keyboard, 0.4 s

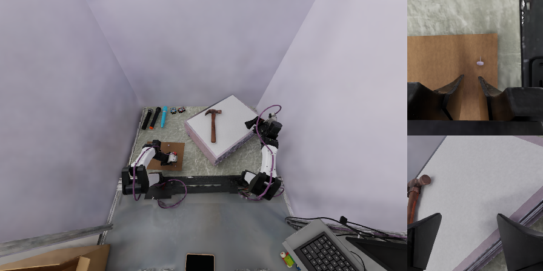R 357 725 520, -18 33 93, 85 52 -2, 87. L -215 934 305, 66 75 -6, -9 0 -100, 22. Camera 977, 2 86 51, 100 -3 0

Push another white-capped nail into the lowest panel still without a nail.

L> d3 f6 s7 k1 x1
